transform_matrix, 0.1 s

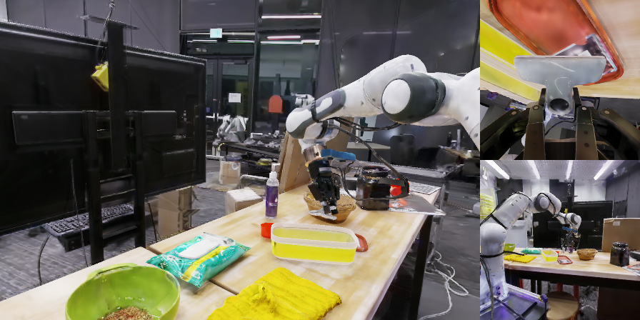R 546 -169 98, -55 19 -81, -5 -98 -20, 31. Camera -21 611 420, 80 -58 -18, -58 -81 3
matrix: 0.834 -0.046 -0.550 0.546 0.070 -0.980 0.188 -0.169 -0.548 -0.195 -0.814 0.098; gripper: 0.031

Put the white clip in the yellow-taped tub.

matrix: 0.821 -0.061 -0.568 0.550 0.061 -0.979 0.193 -0.171 -0.568 -0.193 -0.800 0.109; gripper: 0.000
